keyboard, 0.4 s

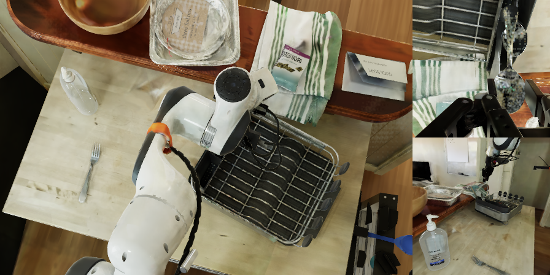R 98 1208 442, 12 97 22, -93 4 35, 32. Camera 1518, 0 96 28, 100 0 0

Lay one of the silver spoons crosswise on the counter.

> a17 f4 w3 k2 q7 j1 x32
